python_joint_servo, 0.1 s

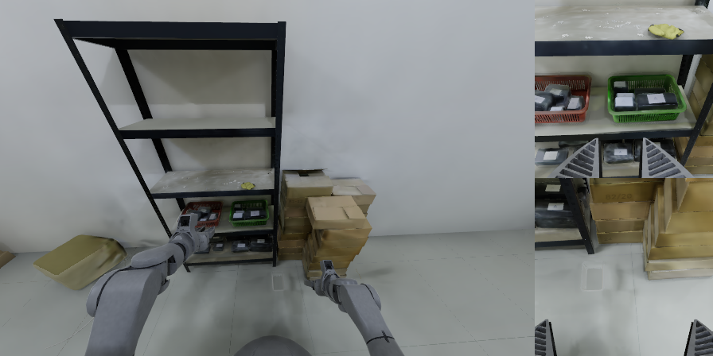R joints -68 0 0 -101 1 -54 -1, 435 -225 -220, 48 0 -88, -1 -100 0, 119. L joints 75 3 -10 -147 -4 68 -6, 510 285 90, 81 1 -58, 2 -100 0, 34. Base. Camera 60 25 635, 85 0 -53, 0 -100 0
right.servo_j([-1.187, 0.008, -0.004, -1.769, 0.009, -0.949, -0.016])
right.gripper.move(0.119)
left.servo_j([1.310, 0.046, -0.171, -2.573, -0.065, 1.192, -0.104])
left.gripper.move(0.034)
base.move(0.000, 0.000, 0.000)

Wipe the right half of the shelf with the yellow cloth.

left.gripper.move(0.036)
base.move(0.009, 0.003, -0.010)
